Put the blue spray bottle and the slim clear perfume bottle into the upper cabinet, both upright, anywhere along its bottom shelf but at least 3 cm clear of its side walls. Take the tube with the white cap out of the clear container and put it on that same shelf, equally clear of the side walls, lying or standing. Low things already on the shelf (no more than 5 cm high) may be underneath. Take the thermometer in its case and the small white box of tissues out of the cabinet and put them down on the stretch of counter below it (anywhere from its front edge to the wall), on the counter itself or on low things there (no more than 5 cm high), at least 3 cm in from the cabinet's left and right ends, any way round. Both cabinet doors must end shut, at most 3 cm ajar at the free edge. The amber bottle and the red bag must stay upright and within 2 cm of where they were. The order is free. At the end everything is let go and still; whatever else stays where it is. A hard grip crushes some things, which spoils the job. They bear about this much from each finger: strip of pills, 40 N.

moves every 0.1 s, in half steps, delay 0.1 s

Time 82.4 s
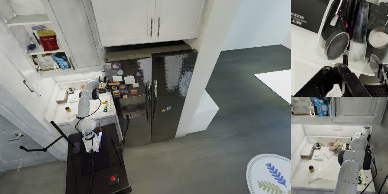C546 R366863629509600502584491554040e343773512

R494500501
hold
hold
hold
hold
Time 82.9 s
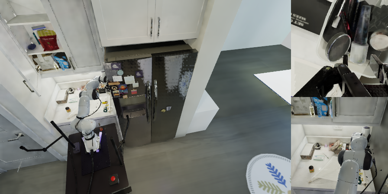C546 R365864629508600502583492555040e344773512

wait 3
R506508499500504500500
R512518498500508500500
R514526500500510500500
R514532500500510500500
R511530504502510500500
R507526507504508497500
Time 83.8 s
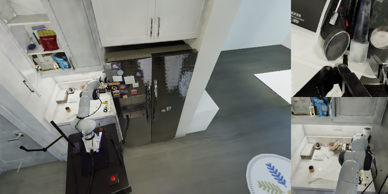C546 R367867628508600501584493553040e344774513

R506524511504506497500
R504522512506506497500
R504522514506506497500
R504524512506506497500
R503520510504506497500
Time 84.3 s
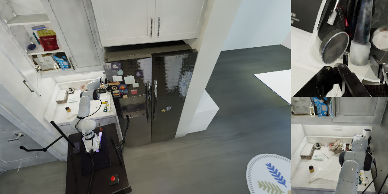C546 R367870628508600500585493552040e345776514

R503516510504506497500
R504510512504504499500
R504506512506504499500
R504504512506504499500
R502504512506504497500
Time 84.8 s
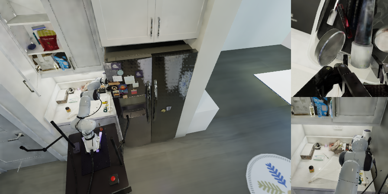C546 R368872628507600500585494552040e345777514

R501504508
R501504504
hold
hold
hold
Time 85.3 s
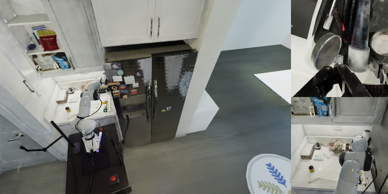C546 R368873630508600502586492550040e345777514

hold
hold
hold
hold
hold
